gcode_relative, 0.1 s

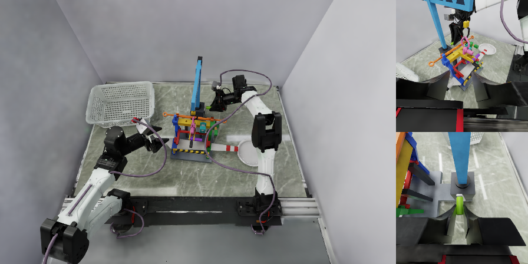R 493 -95 113, 9 89 -45, 99 -12 -4, 17. L 256 129 239, 57 -82 -11, -82 -57 1, 61. Camera -150 -2 952, 50 -2 -86, 0 -100 2

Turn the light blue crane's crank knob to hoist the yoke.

T1 G91 G1 X-1.1 Y-0.3 Z-1.3 A-0.1 B0.5 C0.0 S0.0
T2 G91 G1 X0.0 Y0.0 Z0.0 A0.0 B0.0 C0.0 S59.9
